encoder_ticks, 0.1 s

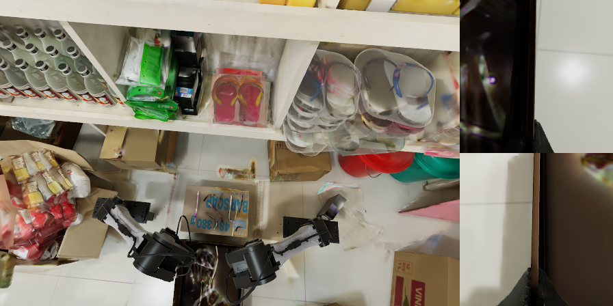R joints 115 152 41 40 -33 -56, -204 -149 126, -60 1 -80, 4 100 -2, 5. L joints -117 153 37 47 29 54, -204 158 128, -59 -5 -81, -7 100 -1, 5. Camera -47 -48 1233, 35 2 -94, 10 -100 1
3360,3780,2512,2506,1669,1412,5,720,3787,2472,2579,2380,2666,5

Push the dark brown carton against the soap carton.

3295,3748,2480,2466,1647,1333,0,796,3757,2452,2525,2423,2741,0
